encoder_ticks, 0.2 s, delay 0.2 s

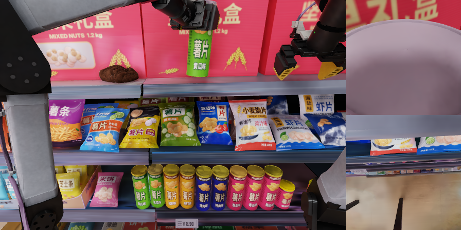R joints -13 76 97 -84 -5 -10, 270 -330 318, 47 -2 -88, -3 -100 0, 93. L joints -48 99 116 -33 -14 -1, 368 -69 453, 81 -53 -26, -56 -83 -5, 68. Camera -238 -4 427, 92 4 -40, 3 -100 -3
1898,2916,3155,1098,1990,1930,93,1503,3180,3371,1676,1887,2033,68

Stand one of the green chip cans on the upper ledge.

1898,2916,3155,1098,1990,1930,93,1518,3309,3490,1762,1865,2026,62
